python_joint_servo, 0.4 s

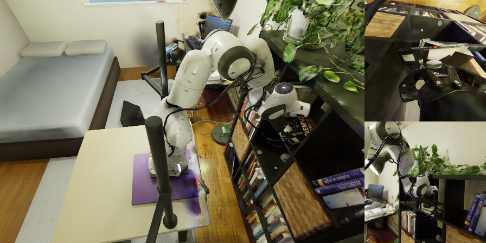R joints 7 18 -2 -132 0 183 0, 655 60 418, 53 5 -85, -9 100 1, 53. Camera -35 -528 1156, 8 69 -72, 99 -12 0
arm.servo_j([0.116, 0.309, -0.027, -2.300, 0.000, 3.190, 0.002])
arm.gripper.move(0.053)

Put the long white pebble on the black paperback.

arm.servo_j([0.116, 0.301, -0.022, -2.317, 0.018, 3.198, -0.022])
arm.gripper.move(0.012)
